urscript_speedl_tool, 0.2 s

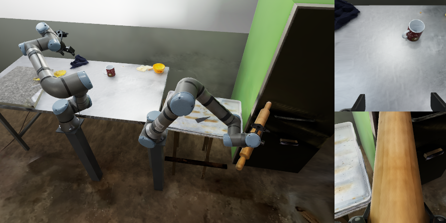R 577 1076 829, 39 70 60, 83 1 -55, 65. L -776 797 1435, 10 88 46, 99 -3 -15, 88. Camera 1210, 0 71 71, 100 0 0

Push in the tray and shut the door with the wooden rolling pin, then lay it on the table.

speedl(in_tool([-0.019, -0.016, -0.048, 0.18, 0.00, -0.18]), a=5) # right
rq_move(184) # right
speedl(in_tool([0.000, 0.000, 0.000, 0.00, 0.00, 0.00]), a=5) # left
rq_move(0) # left
